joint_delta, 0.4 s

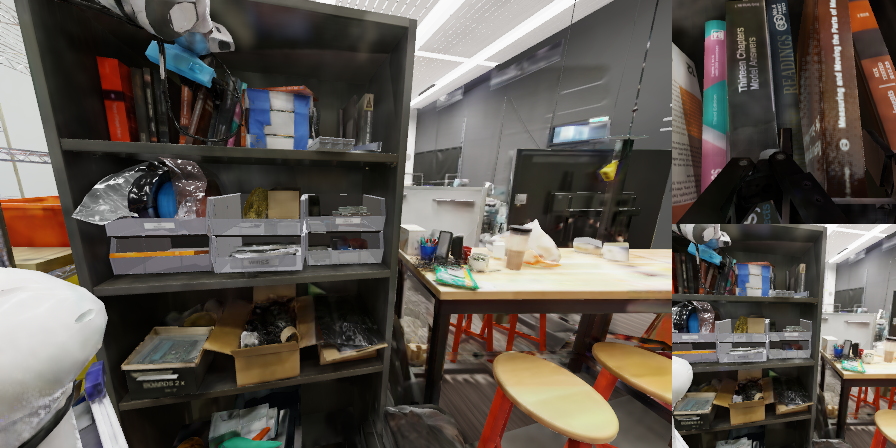R joints 24 -24 8 -106 33 133 -9, 384 -446 533, 70 -45 -55, 69 62 38, 53. Camera -356 -54 291, 53 -82 -20, -84 -54 0

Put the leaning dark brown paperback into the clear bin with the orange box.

R493498507503488498509501
